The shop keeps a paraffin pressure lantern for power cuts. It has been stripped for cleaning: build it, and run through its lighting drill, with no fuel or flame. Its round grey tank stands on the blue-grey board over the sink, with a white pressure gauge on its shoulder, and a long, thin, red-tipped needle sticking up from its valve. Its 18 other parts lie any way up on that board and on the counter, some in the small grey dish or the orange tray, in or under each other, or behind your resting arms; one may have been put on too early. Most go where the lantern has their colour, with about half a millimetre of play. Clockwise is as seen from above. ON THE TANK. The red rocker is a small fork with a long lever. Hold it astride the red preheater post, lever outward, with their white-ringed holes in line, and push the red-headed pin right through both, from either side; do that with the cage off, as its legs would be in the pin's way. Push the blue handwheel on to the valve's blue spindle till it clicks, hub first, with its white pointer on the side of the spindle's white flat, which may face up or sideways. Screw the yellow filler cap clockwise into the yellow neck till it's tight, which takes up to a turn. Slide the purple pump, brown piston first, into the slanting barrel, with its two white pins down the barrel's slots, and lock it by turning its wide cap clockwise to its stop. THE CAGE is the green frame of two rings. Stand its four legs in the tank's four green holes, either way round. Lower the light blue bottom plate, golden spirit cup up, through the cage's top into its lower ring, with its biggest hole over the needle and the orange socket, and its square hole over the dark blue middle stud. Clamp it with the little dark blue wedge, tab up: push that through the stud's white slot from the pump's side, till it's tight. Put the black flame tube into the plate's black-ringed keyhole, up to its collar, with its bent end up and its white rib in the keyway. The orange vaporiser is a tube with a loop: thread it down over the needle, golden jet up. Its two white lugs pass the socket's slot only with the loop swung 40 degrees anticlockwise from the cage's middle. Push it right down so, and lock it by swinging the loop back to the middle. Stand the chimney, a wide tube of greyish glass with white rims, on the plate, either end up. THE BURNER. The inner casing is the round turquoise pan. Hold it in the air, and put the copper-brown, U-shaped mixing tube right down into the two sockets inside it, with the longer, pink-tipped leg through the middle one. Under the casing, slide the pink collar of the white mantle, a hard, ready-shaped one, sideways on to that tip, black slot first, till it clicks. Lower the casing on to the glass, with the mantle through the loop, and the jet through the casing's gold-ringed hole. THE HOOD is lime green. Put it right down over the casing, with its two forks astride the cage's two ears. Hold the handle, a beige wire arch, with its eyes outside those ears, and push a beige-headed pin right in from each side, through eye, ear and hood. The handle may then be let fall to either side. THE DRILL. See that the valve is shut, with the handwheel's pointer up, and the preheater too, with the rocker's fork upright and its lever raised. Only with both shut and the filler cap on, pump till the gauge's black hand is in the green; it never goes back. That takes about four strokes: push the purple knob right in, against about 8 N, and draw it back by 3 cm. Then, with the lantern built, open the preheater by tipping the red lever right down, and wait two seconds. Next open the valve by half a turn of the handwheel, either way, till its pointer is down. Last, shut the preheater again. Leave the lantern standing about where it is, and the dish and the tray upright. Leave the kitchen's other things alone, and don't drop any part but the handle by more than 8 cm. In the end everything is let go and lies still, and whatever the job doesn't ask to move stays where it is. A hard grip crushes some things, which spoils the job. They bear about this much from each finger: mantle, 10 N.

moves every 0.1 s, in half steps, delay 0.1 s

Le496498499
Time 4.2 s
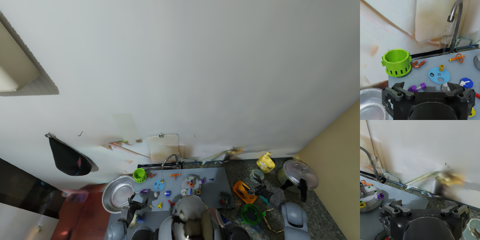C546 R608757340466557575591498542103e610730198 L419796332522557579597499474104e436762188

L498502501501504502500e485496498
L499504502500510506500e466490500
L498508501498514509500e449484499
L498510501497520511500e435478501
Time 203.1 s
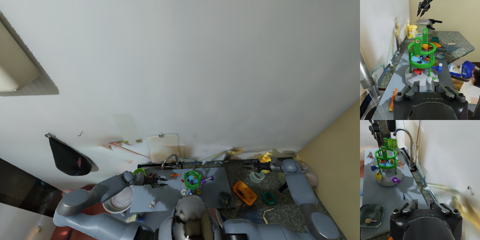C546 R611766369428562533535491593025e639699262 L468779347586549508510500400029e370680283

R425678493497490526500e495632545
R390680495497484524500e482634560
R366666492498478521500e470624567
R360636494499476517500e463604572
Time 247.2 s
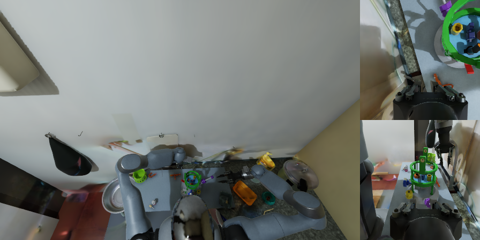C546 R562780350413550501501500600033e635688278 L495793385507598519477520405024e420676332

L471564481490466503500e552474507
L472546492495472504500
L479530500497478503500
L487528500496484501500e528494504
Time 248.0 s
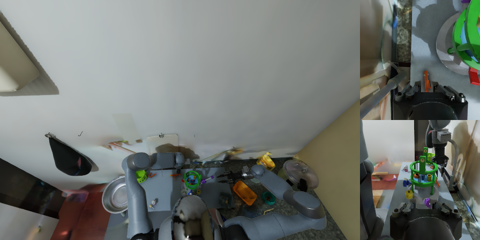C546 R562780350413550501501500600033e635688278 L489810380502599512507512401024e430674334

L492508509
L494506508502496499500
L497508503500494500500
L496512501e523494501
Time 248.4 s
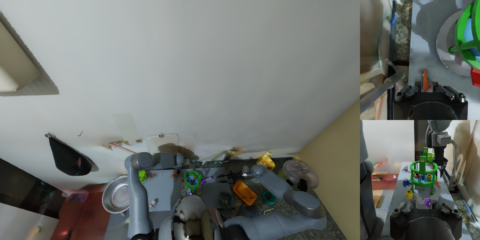C546 R562780350413550501501500600033e635688278 L488812380501599512510511401024e434673334

L498512501498496501500e529490500
L493502506
L495494512
L500494506
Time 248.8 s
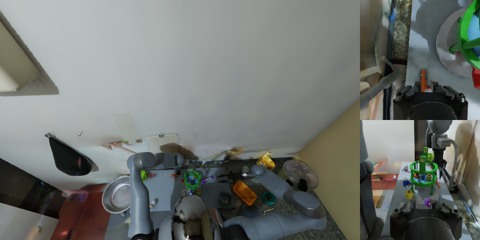C546 R562780350413550501501500600033e635688278 L488815379501599510512510401024e437673335

L500494506
L500496506
L500496506
L499496504
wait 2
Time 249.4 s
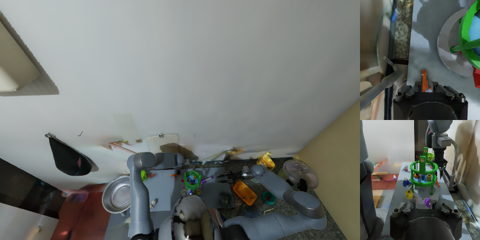C546 R562780350413550501501500600033e635688278 L488814380501599511512510401024e437673335

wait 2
L501518502
L501534504
L500540500
L499534498
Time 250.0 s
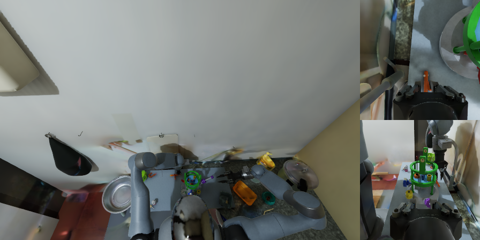C546 R562780350413550501501500600033e635688278 L488817381501599511512511401024e438675336

L500528500
L499524498
L499516498
L499514498
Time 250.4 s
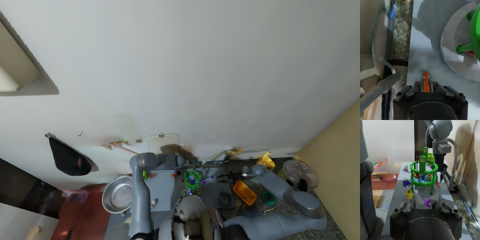C546 R562780350413550501501500600033e635688278 L488821381501599511512511401024e439678337

L499518498
L499520496
L499518496
L499518498
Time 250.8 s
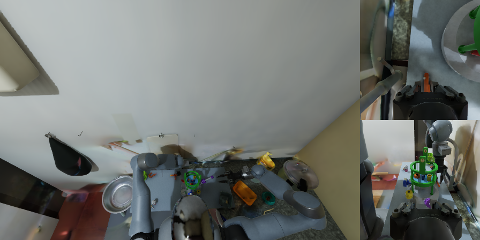C546 R562780350413550501501500600033e635688278 L488823381501599511512511401024e439680338

L499514498500502500475
L501508496500502500475
L500506494500500500485
L500506494500500500490
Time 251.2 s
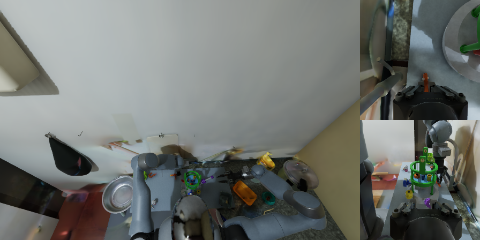C546 R562780350413550501501500600033e635688278 L488824382501599512512511401011e439681338

L500506492498500501490
L500506492498500501490
L500506494
L500504494
L500504494
L500504494
L500504494
L500504494
L500504494
L500504494
L500504494
L500504494
L500504494
L500504494
L500504494
R499496511509498495494 L500474494499502498490
R496494522519496492494 L500444492499504498490
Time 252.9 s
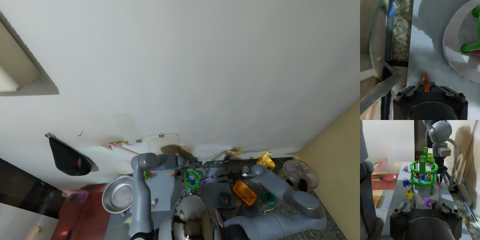C546 R563781350414550501501499600032e636688278 L488824381501599511512511401011e439680338

R494492514514498498495e507516481 L501448504
R493490519519496494500e511524474 L502454506513514494490
R491488532531494491500 L497454490517526488490
R486478544538492488500 L493444483521530485490
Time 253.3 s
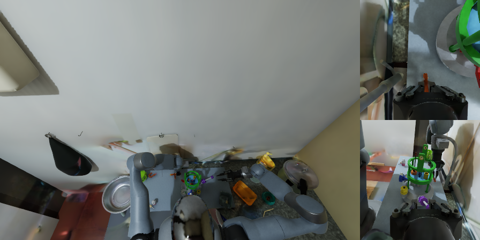C546 R562780355417555507498485599027e637690275 L488816379506599515504514401011e435673334

R489482539536492489500 L494446481521530485490
R486480538536492489500e510530476 L496448478519530486490
R487482539536492489500e510536476 L496448480519530486490
R485478540537492491500 L495448483521530485490e430474456
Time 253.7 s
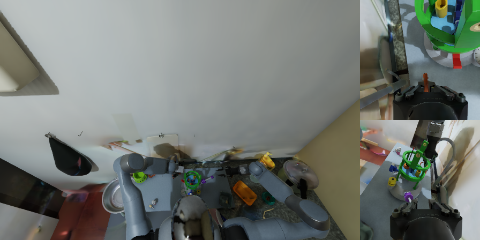C546 R561778364422559518490460591027e638693271 L488806375521594525484529406011e423665327

R486480538536492489500 L497448482521530485490e430478454
R484474536534490490500 L496446480519530486490
R480466537534486490500 L497446482521530485490
R478462538534484490500 L495446485521528485490
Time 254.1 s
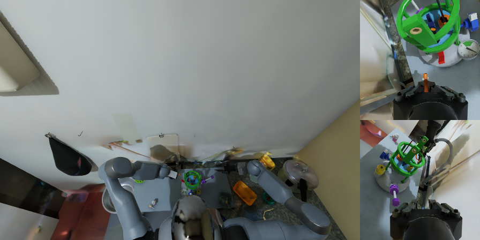C546 R559773373425559529481438576027e639696269 L487797371538587531467544416011e410661318

R475460535533482490500 L495448483521530485490
R475458535532482488500 L495444485521530485490
R475456535532482488500 L495446485521528485490
R473456535532482488500 L496446487521528485490
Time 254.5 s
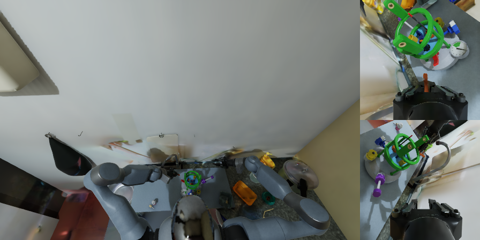C546 R555765381426558535467424556027e637691274 L487787366554578532455559432011e400659309

R473456535532482488500 L496446487520528484490
R476456537532482488500 L497446489521528485490
R476456537532482488500 L495448489521528485490
R473456529530480489500 L498452488525526486490
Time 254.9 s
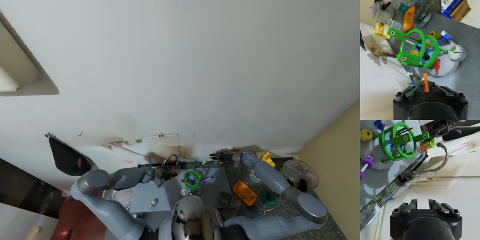C546 R550755389426555539454417531027e635687278 L487778361569567528449572452011e390660300

R470456519528480489500 L497458490529522487490
R466456504526476490500 L507464483532522488490
R459458489526472490500 L511472480533520490490
R457460475524470491500 L512476478533518490490
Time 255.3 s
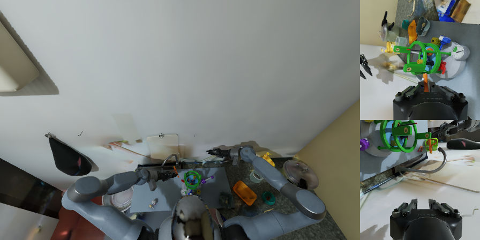C546 R543746392424553538445417505027e634684282 L488771357579555527449584478011e382665293

R453462462520468492500 L513480475533516490490
R452460458519468494500e490474507 L513484473533516490490e468540478
R451460461521468494500e482454510 L514484471533516490490e471538481
R454464459520468490500 L513482475533516490490
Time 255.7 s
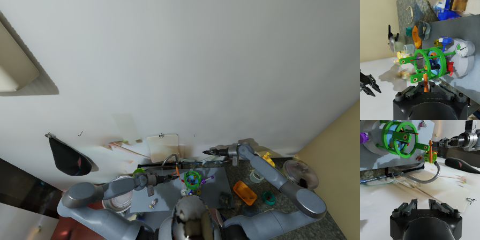C546 R534738385419551529442421478027e632681283 L490768352586543529454588507011e376671289

R454462459520468490500 L515482473533518490490
R454462459520468492500 L511484474533518490490
R456464459520468492500 L511484476531516491490
R457466454518466490500e469446509 L510484478533516490490
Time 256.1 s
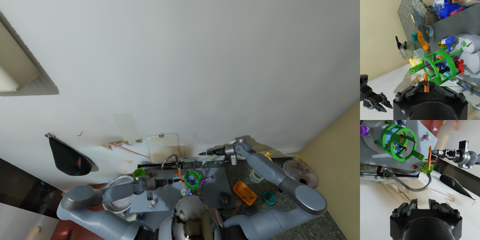C546 R525730377417553518446430454027e628672285 L493764345592530525463586534011e373677288

R457470454518466490500e464438511 L510484478534516490490
R467486453517468487500 L508486479533516492490
R472498448512468486500 L510484478533516492490
R470504442511466486500e457444511 L511482480534518490490
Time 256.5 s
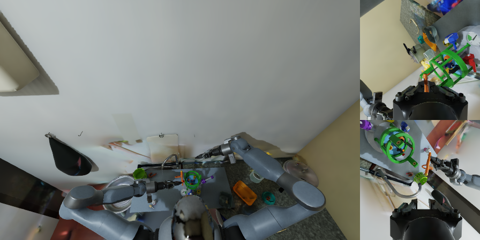C546 R518726367419558504454441433027e622663287 L496761339596518519474577558011e372682290

R474510441510464484500e445432512 L510484478533518490490
R480516441509466481500 L510488478533516492490
R478516442507466483500 L511486476535516492490
R476514440507466483500e439440506 L511486476535518492490
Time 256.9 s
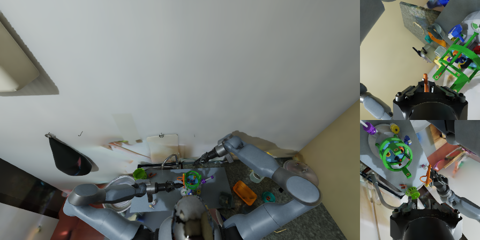C546 R513728355427567489467451419027e614653289 L499758334599508510488562578011e372685293

R478514440509466483500e427430501 L512486478533518492490
R483516444509468483500 L511486480531516493490e492530500
R485514450506472486500 L509488481529514493490e487536491
R487510462505478490500e451464498 L504490493522510496490
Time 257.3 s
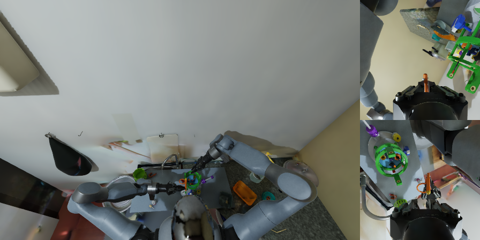C546 R508730344439576478482459410027e603643290 L501755327600501497502542591011e373689296

R485512471504484493500e453464495 L502494499510504499490
R489514478502490493500 Le487524483
R490514482501492496500 Le483530478
R492510486501494498500 L499498504
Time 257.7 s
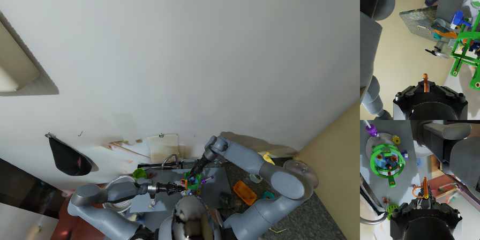C546 R505733338445579473491462408027e595638291 L502755327600500495505536593011e371693294

R494510487501494498500e476484497
R495510489e472482496
R497508490501496496500 L499496504e488522483
R497508490 L499498502e488526481
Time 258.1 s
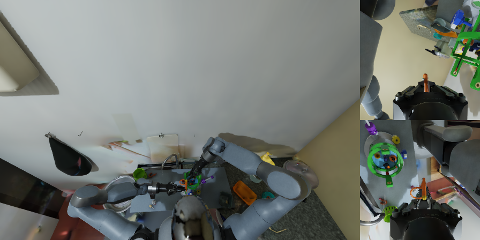C546 R504734336447580472493463407027e592636291 L502755327600500494505536593011e370695293

R495506491501496498500 L499502502
R495506491
R496504495
R499502496
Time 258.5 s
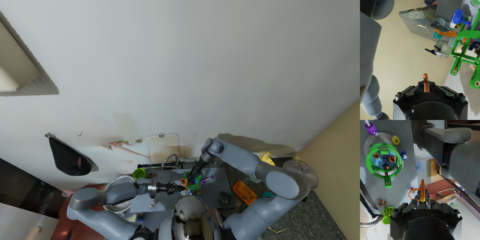C546 R504735335449581472494464407027e591635291 L502754327600500495505535593011e369697291

hold
hold
hold
hold
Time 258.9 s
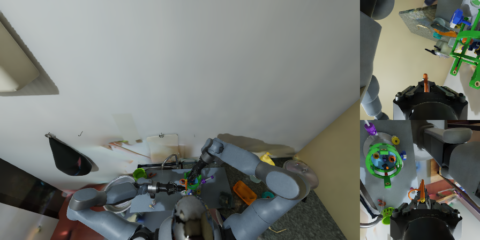C546 R504735335449581472494464407027e590635291 L502755327600500495505535593011e369697291

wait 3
R494512495498498501500
R489520493496498501500
R491522492
R492516494
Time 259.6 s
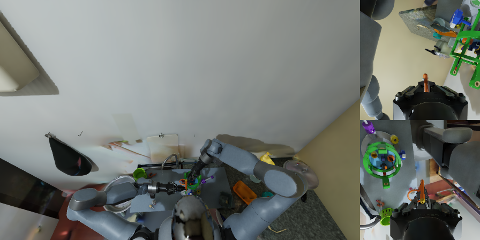C546 R502738334449581470495463407027e590635292 L502755327600500495505535593011e369697291

R492514494
R494512493
R497508497
R497508497
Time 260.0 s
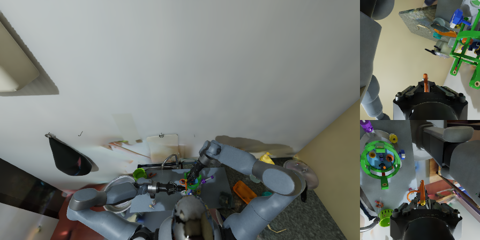C546 R501740333449580470495463407027e589636294 L502755327600500495505535593011e369697291

R495510497
R494510495
R494510495
R496508495
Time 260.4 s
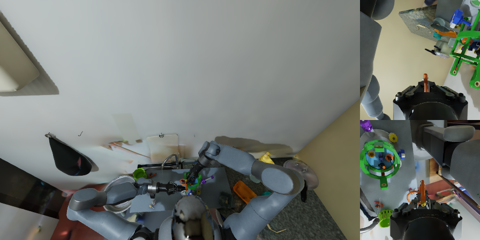C546 R500742333449580470495463407027e588636295 L502755327600500495505535593011e369697291

R499504496498498499473
R499502498498498499473
R501502502500500500484
R500500500500500500488
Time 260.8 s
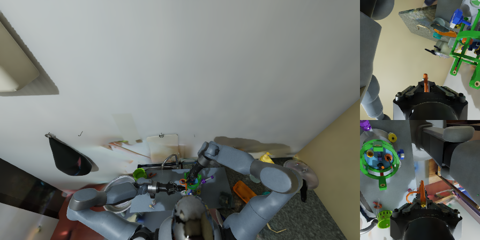C546 R499742332449581469496462408013e588636296 L502755327600500495505535593011e369697291

R500500500498500501488
R500500500498500501488
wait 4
L499498498499500498514
L500498500499500498511
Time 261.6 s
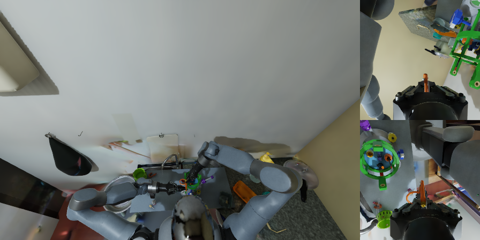C546 R499742332449580469496461408013e588636296 L502755327600500495505535593011e369697291

L500500500500500500508
hold
hold
hold
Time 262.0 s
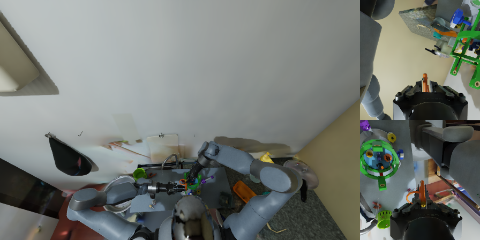C546 R499742332449580468496461408013e588636296 L502755327600499495505536593020e368698289

hold
L471500502
L442500503
L443506513490496501500
L456508513480492502500
L472508512471490502513
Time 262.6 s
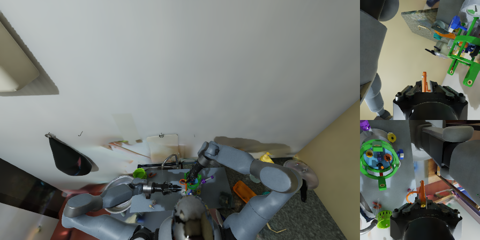C546 R499742332449580468496461408013e588636296 L493755327600500496504541591020e366698283

L483508513466490500513
L488508510465490500510
L488512508463490501500
L490508507465490500500
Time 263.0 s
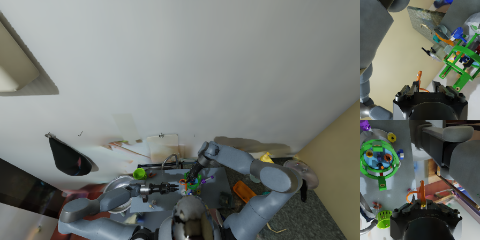C546 R499742332449580468496461408013e588636296 L489758330600501504497563578033e364699279

L490508507465490500500
L490508509465490500500
L490508509465490500500
L488508510465490500500
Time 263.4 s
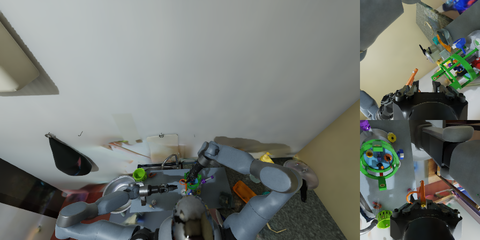C546 R499742332449580468496461408013e588636296 L486761332599504511491583555034e363700274

L488508508463490501500
L490508507463490501500
L492506509465490500500
L490508509465490500500
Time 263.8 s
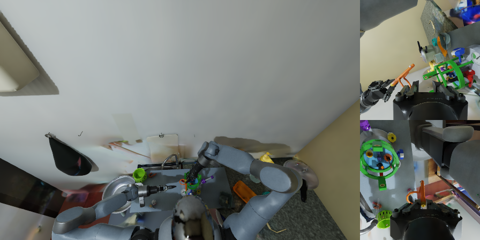C546 R499742332449580469496461408013e588636296 L484763334598508517487594532034e362701269

L490508507465490500500
L490508507465490500500
L490506509465490500500
L490506509465490500500
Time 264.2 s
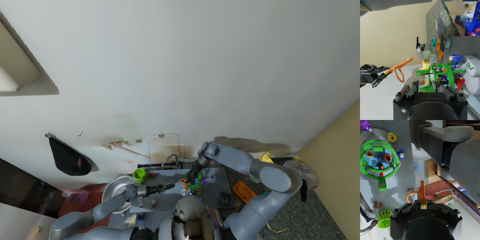C546 R499742332449580469496461408013e588636296 L481766336597514521485599503034e361702264

L490506509465490500500
L490506507465490500500
L490506507466490500500
L492508509466490500500
